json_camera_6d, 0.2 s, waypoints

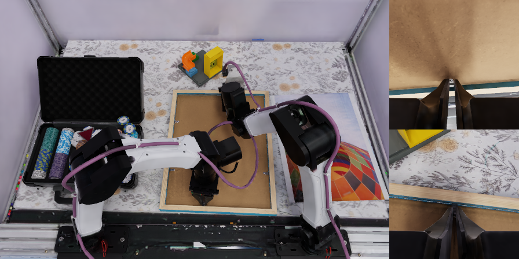R 127 -118 1104, 0 -59 81, 99 -10 -7, 7. L 27 202 926, 6 52 85, 98 13 -15, 7. Camera 929, -2 -51 -86
{"right": {"position": [0.127, -0.118, 1.104], "rotation": [-0.126, -0.804, -0.581, 0.992, -0.105, -0.071], "gripper": 0.007}, "left": {"position": [0.027, 0.202, 0.926], "rotation": [0.191, -0.846, 0.499, 0.980, 0.132, -0.151], "gripper": 0.007}}

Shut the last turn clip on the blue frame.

{"right": {"position": [0.122, -0.117, 1.103], "rotation": [-0.125, -0.803, -0.583, 0.992, -0.112, -0.059], "gripper": 0.020}, "left": {"position": [0.028, 0.201, 0.925], "rotation": [0.179, -0.849, 0.497, 0.982, 0.120, -0.149], "gripper": 0.020}}
